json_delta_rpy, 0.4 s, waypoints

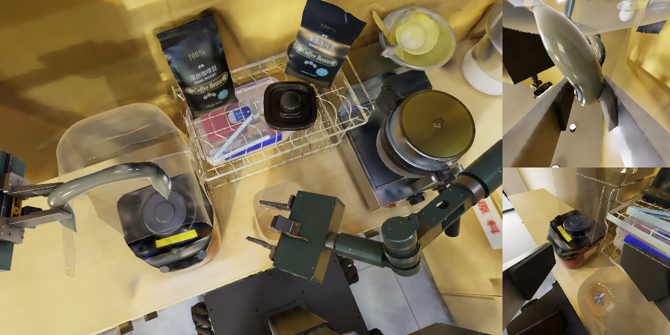R 326 22 320, 54 63 -56, 76 -65 0, 70. L 403 277 608, -23 -96 14, 96 -24 -11, 26. Camera 232 78 1070, 27 -10 -96, -34 -94 0

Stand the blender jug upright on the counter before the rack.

{"right": {"position": {"x": -2.9, "y": -2.1, "z": -5.8}, "rotation": {"roll": -0.3, "pitch": 0.2, "yaw": 0.1}}, "left": {"position": {"x": -23.2, "y": -0.3, "z": -11.8}, "rotation": {"roll": 0.1, "pitch": -6.0, "yaw": 0.0}, "grip": 0.29}}
